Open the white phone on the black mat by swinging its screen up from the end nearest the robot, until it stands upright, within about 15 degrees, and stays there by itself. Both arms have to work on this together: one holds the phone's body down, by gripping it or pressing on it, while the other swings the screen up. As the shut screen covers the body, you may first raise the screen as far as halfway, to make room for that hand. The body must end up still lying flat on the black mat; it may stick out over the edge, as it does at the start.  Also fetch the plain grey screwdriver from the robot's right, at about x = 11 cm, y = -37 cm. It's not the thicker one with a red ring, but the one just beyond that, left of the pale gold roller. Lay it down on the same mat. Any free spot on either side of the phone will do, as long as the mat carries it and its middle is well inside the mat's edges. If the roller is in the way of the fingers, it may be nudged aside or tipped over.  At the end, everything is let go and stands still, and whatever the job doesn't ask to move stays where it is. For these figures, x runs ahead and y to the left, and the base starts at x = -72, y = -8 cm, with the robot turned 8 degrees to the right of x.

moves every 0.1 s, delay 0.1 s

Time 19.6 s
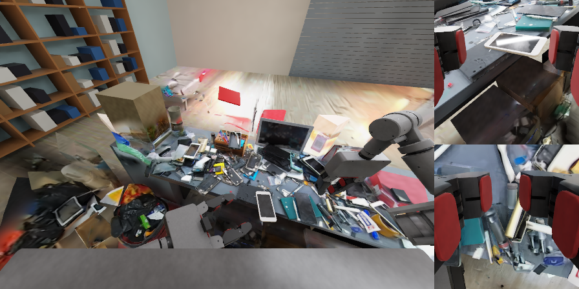C541 R641673353502600509600499498044e652597285 L524659320582533548543521412106e373636236 E500541

R498506501498498500500
R499504501499499500519
R499504501e505494498
R499505501500499500510e506494497
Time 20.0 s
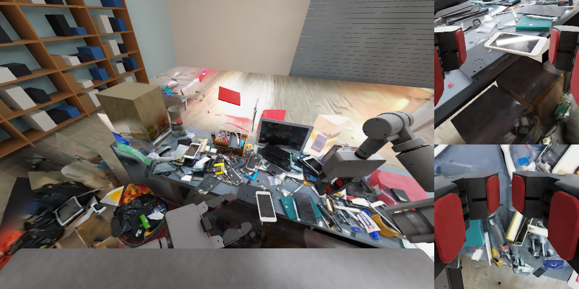C541 R640676353502600507600498501033e651596286 L524659320582533548543521412106e373636236 E500541

R500504500500500501510
R500504500
R500504500500500500516
R500504500
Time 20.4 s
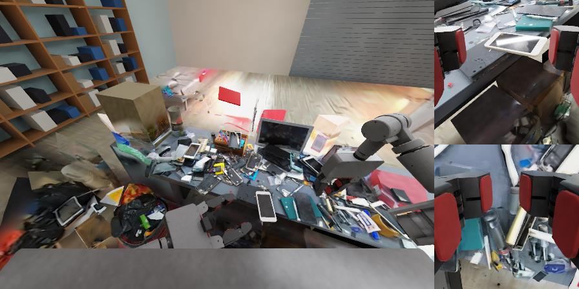C541 R639677354501600507600499501041e653595285 L524659320582533548543521412106e373636236 E500541

hold
R500502500500500500521
R500503500
R500504500500500500509e504496498
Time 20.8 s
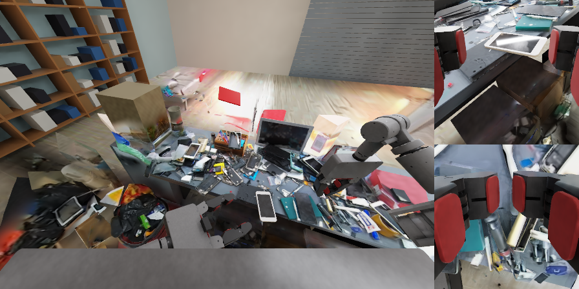C541 R639678354501600507600499501033e653595285 L524659320582533548543521412106e373636236 E500541

R500504500500500500511e505495498
R501504499
R500503500500500500517
R500503500
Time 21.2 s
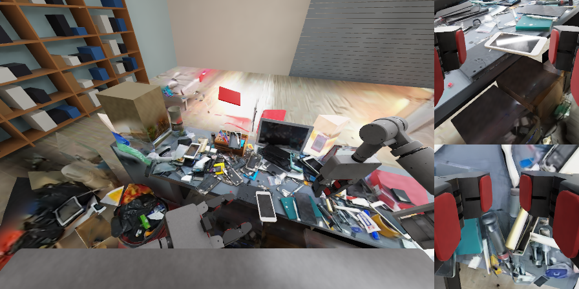C541 R640680354501600507600499502041e654595284 L524659320582533548543521412106e373636236 E500541

hold
R500500500500500500518
hold
R500500500500500500509
